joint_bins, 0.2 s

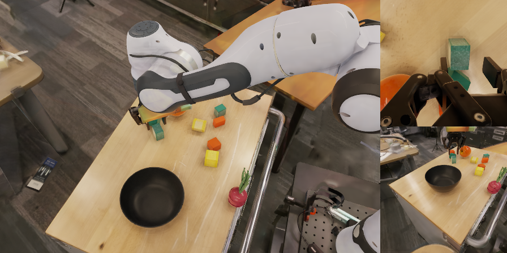R joints -15 30 8 -93 -5 123 39, 677 -98 66, 0 0 -100, 70 72 0, 51. Camera 371 396 817, 22 -56 -80, -93 -36 0

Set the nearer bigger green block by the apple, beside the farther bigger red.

128 132 127 125 128 136 127 145
